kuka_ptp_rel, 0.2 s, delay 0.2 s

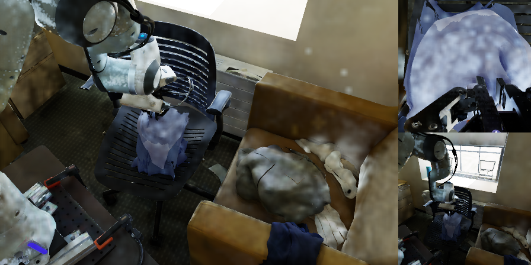R joints -1 45 12 -118 -28 161 7, 536 139 203, 0 0 -100, -42 91 0, 16. Camera 71 -502 1070, 47 42 -78, 67 -74 0

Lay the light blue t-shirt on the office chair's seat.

PTP_REL {A1 0.44, A2 2.05, A3 -0.16, A4 2.39, A5 0.04, A6 -0.33, A7 -0.08}
GRIP(0.2)
